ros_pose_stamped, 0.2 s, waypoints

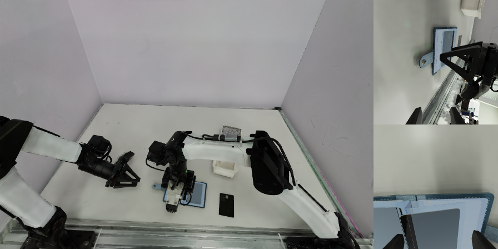R 185 44 28, 0 -2 -100, 18 98 -2, 68. L 191 207 65, -8 -88 -47, -3 -47 88, 30. Camera -183 19 664, 76 0 -65, 2 -100 2
right_pose: {position: {x: 0.1854, y: 0.0439, z: 0.0277}, orientation: {x: 0.091, y: 0.996, z: -0.010, w: 0.002}}
right_gripper: {position: 0.0685}
left_pose: {position: {x: 0.1915, y: 0.2074, z: 0.0653}, orientation: {x: 0.858, y: -0.036, z: -0.026, w: 0.512}}
left_gripper: {position: 0.0296}

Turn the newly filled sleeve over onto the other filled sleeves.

right_pose: {position: {x: 0.1838, y: 0.0428, z: 0.0212}, orientation: {x: 0.091, y: 0.996, z: -0.015, w: 0.002}}
right_gripper: {position: 0.0694}
left_pose: {position: {x: 0.1912, y: 0.2073, z: 0.0652}, orientation: {x: 0.858, y: -0.036, z: -0.027, w: 0.512}}
left_gripper: {position: 0.0295}
